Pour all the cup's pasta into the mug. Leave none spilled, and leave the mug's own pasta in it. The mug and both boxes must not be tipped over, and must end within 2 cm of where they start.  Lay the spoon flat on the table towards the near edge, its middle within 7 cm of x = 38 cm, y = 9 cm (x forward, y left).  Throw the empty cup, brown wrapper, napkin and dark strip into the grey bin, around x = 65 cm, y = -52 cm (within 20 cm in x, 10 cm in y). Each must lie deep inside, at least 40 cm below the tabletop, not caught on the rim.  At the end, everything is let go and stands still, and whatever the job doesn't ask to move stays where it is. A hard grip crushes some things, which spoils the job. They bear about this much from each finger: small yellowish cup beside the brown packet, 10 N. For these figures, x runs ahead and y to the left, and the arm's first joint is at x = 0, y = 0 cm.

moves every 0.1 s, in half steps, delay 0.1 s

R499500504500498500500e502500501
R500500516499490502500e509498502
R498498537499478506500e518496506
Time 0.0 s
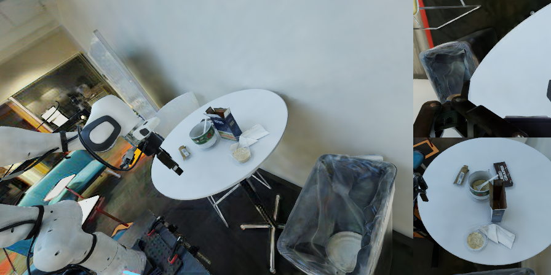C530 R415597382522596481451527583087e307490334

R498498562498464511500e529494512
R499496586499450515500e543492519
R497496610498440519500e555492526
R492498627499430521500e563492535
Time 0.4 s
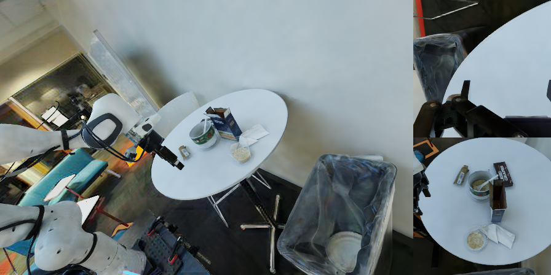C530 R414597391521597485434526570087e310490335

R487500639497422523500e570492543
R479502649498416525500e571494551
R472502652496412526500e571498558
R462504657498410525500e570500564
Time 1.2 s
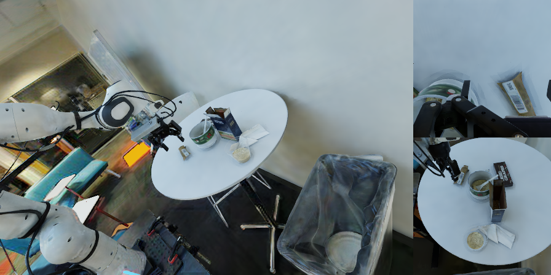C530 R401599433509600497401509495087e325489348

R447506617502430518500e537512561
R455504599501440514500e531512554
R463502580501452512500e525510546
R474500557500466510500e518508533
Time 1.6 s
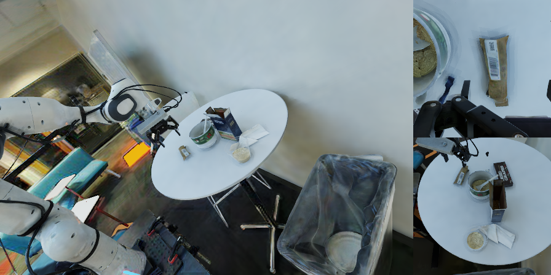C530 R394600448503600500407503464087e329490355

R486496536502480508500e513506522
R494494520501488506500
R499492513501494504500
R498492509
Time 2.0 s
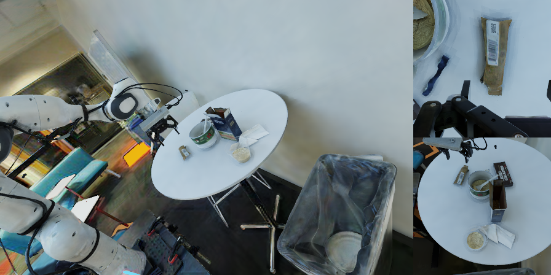C530 R392601451502600500410501457087e331491357

R498492509
R498492509
R500492508
R499496506
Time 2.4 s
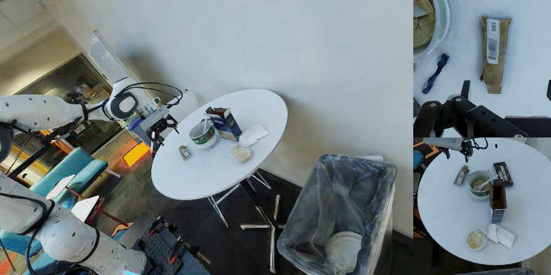C530 R392600452501600500410501456087e331491358

hold
hold
hold
hold
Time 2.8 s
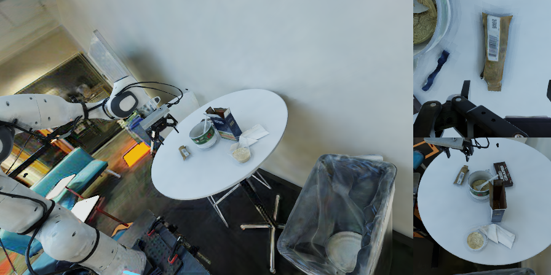C530 R392600453500600500411500455087e331491358

hold
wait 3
R503516497500500500472
R507534496500500500472
R511562493500500500475
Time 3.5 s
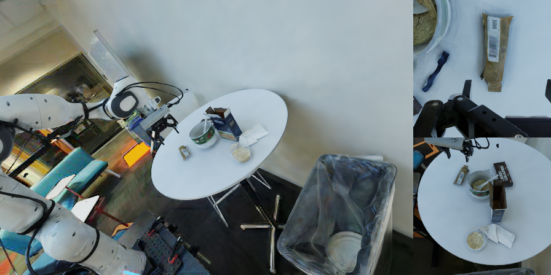C530 R392601452500600500410499456074e332492359

R515582494502500500485
R513572495502500500495
R511568495
R508560498
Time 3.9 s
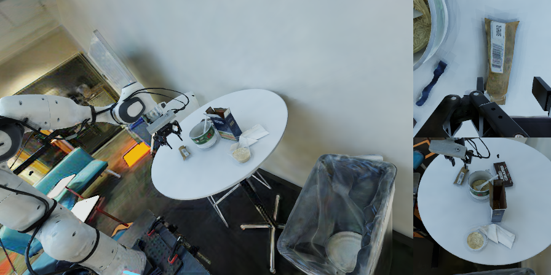C530 R394611451499600498410498456059e335493363

R506546499
R504544499
R504540499
R502536500
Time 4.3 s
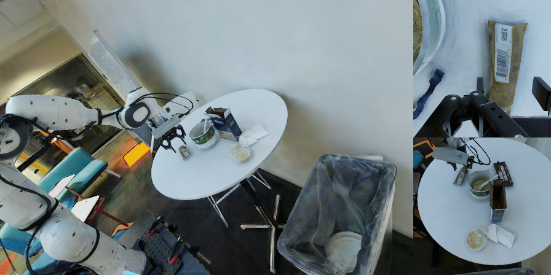C530 R394617452499600498410498455059e337494365

R501532498
R501528498
R501526498
R501524498
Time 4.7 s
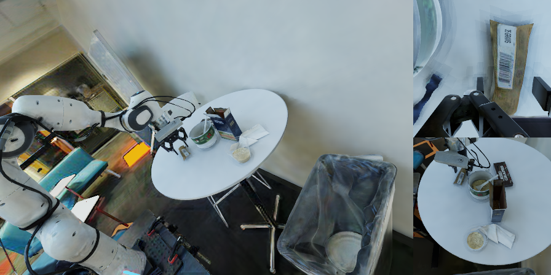C530 R394621452499600498410498456059e338495367

R501524498
R501522498
R501516498
R501512498
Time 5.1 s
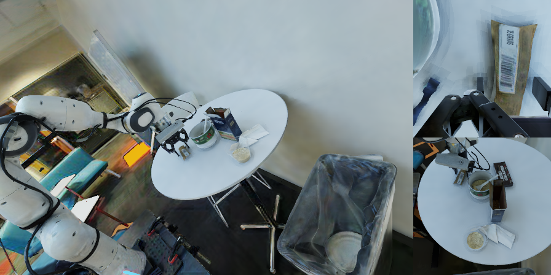C530 R394623452499600498410498456059e339495368

R501508498
R501506498
R501504498
R501504498
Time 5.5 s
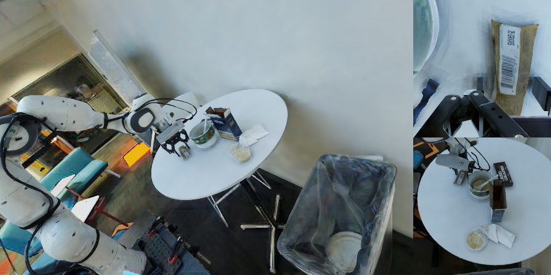C530 R394624452499600499410498456059e339496368

R501504496
R499502496
R499500496
R499498496
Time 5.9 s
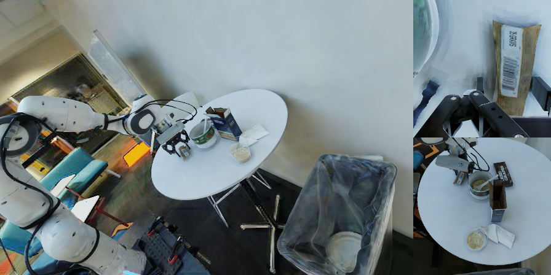C530 R395625452500600500410500456059e339496368

R497498497
R497498497
R497498497
R496498499
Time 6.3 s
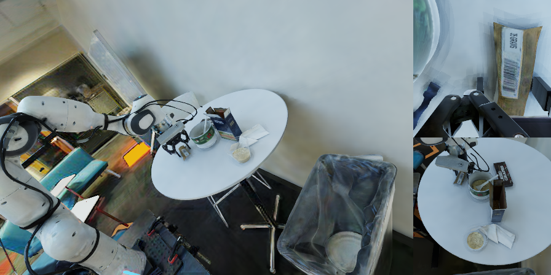C530 R395625451500600500410500456059e339495368

R496498499
R498498500
hold
hold
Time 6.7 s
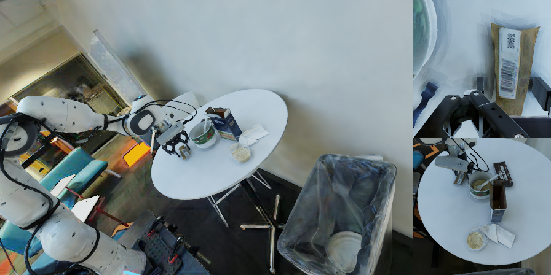C530 R394625451499600500410499455059e339495368

hold
R500492502500500498460
R500486502500500498460
R500486502500500500460
R500490500500502500460
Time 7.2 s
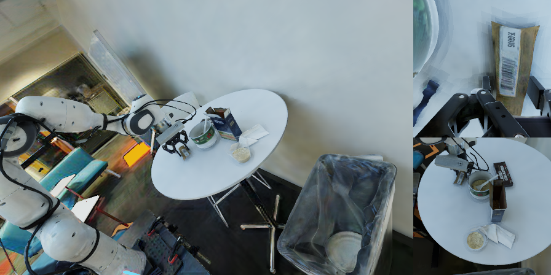C530 R394623452500600501411500455037e338495367

R503472493498502500463
R506452488498502500468
R509414486498502500468
R510380483498500500468
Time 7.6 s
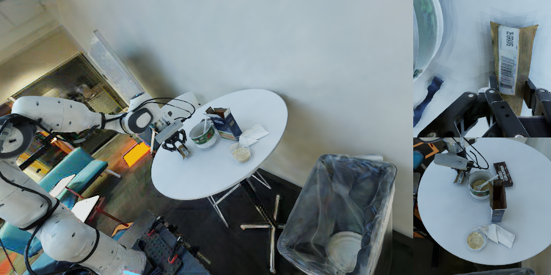C530 R395619451500600501410501456032e336494364

R511352485
R511338487
R510334490
R508336492
